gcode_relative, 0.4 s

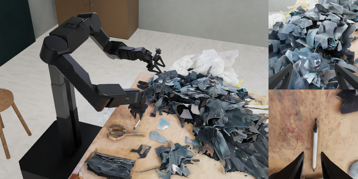R 426 -62 35, 0 3 -100, 100 -6 0, 33. L 470 281 191, 85 -1 -53, -1 -100 -1, 81. Camera 898 -1474 1257, -27 78 -56, 94 33 0

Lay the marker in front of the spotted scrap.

T1 G91 G1 X0.2 Y0.4 Z-10.1 A0.0 B0.0 C0.0 S33.8
T2 G91 G1 X0.0 Y0.0 Z0.0 A0.0 B0.0 C0.0 S81.5
